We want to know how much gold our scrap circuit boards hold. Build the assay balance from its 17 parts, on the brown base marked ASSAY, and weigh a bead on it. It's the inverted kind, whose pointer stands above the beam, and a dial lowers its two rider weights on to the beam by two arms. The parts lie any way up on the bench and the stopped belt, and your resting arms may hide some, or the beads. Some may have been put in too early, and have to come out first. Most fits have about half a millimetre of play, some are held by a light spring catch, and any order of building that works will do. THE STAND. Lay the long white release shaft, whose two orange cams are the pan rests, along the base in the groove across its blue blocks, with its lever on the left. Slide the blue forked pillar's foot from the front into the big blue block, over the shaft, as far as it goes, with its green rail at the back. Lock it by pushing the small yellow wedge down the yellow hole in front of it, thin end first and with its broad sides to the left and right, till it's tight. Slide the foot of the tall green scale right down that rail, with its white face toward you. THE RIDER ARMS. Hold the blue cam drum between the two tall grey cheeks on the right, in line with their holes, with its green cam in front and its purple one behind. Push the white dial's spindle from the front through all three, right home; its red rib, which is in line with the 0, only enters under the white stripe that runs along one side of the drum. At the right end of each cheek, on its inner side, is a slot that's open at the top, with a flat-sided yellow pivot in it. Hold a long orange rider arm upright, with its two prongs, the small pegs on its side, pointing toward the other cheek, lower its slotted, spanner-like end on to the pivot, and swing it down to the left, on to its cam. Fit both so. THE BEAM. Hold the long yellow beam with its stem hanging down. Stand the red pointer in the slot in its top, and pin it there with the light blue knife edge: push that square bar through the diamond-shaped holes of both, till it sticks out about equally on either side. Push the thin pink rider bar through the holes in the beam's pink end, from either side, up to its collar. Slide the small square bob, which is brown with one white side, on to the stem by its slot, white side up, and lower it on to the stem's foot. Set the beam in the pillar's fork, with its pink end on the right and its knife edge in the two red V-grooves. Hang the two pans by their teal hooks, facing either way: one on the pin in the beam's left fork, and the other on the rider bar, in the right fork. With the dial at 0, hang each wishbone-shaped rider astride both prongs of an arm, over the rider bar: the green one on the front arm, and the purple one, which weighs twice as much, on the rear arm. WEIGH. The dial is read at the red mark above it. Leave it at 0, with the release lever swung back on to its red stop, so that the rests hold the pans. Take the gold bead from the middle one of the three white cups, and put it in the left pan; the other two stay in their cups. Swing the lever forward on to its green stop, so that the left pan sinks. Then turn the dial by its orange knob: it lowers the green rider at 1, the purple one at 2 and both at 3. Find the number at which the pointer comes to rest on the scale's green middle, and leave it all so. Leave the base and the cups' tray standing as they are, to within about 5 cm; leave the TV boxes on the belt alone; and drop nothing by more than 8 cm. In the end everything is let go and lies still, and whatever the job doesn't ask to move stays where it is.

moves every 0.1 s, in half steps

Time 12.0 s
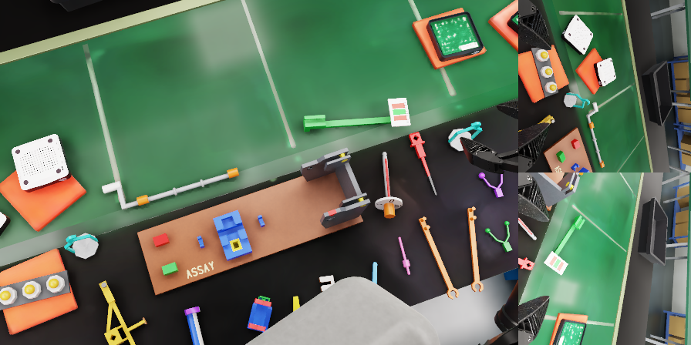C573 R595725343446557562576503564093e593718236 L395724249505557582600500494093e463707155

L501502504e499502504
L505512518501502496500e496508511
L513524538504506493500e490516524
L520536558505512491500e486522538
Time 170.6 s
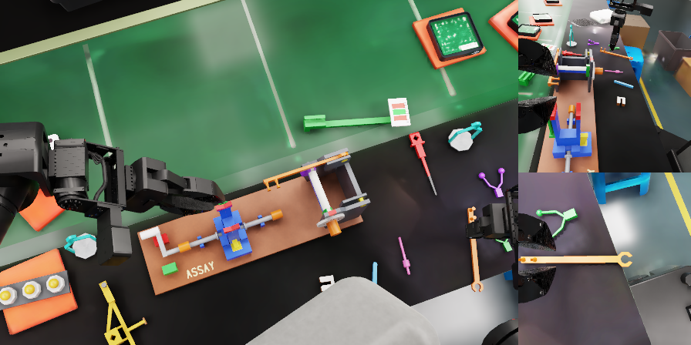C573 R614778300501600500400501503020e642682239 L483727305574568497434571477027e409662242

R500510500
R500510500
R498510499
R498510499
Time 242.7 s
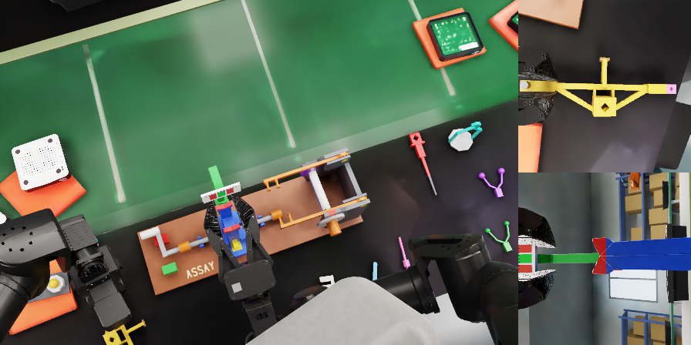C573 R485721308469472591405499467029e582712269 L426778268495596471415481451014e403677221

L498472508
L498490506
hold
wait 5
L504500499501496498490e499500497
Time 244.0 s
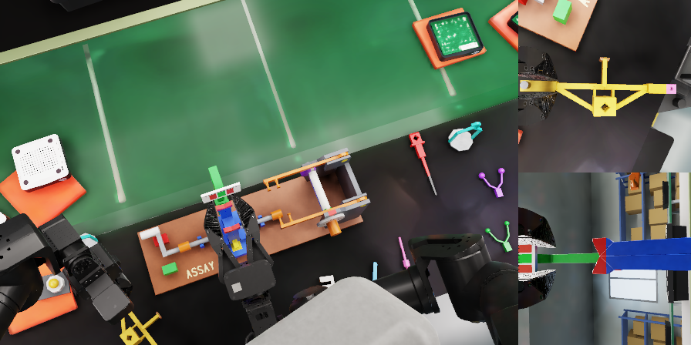C573 R485721308469472591405499467029e582712269 L434774267516595472428492431014e401676215

L545486489492436472490e489502446
L538478491490430472490e487498440
L524474491485424472490e488492436
L511472493481424473490e488486436
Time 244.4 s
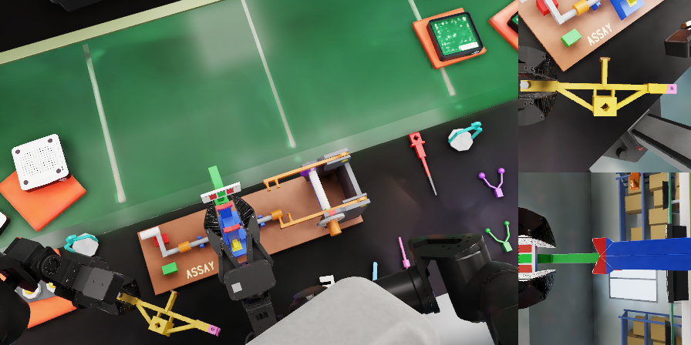C573 R485721308469472591405499467029e582712269 L441769267549585482473495404014e398675203

L495472488475424478490e489480440
L484474483472426481490e491474443
L478474476469432484490e491468447
L476478470466440487490e491466453
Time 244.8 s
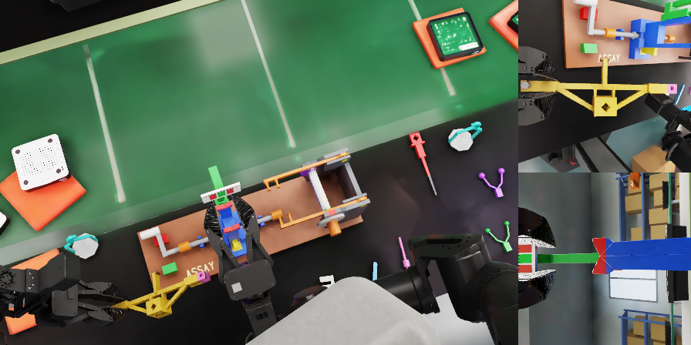C573 R485721308469472591405499467029e582712269 L439763264567574496524474406014e396669192

L480480464468448490490e493464462
L485482462469454491490e494464467
L489484461471464493490e495468475
L492488464475474494490e496474484
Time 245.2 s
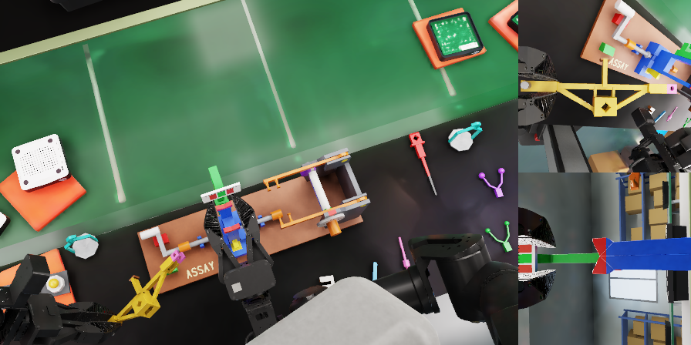C573 R485721308469472591405499467029e582712269 L436759257572570502547454424014e395663187

L496490474482480497490e497480489
L496496484490488499490e498488493
L500498492e501496498
hold
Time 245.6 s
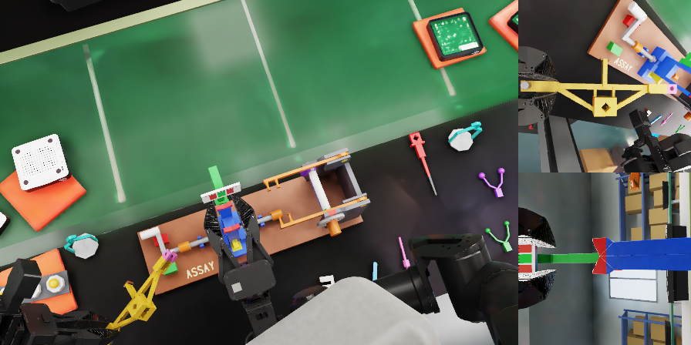C573 R485721308469472591405499467029e582712269 L436757254573569503552447433014e395660185

hold
hold
hold
R506506502501494498500e514494510
R520524502499478489500e551474532
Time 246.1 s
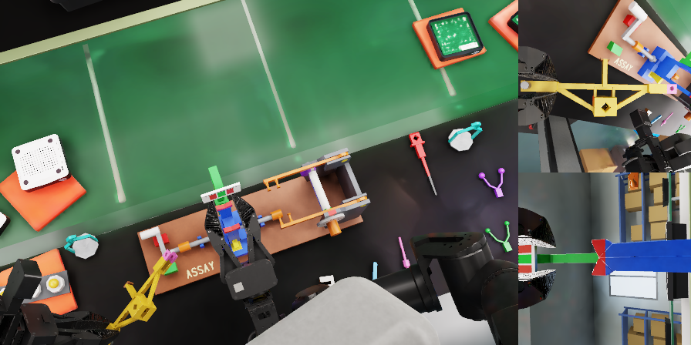C573 R486722308464472589407501463029e586710271 L436757254573569503552447433014e395660185

R547546502494464477500e594448554
R581558502488460471500e622424559
R601556500482464471500e626410547
R602544500480476475500e606414529
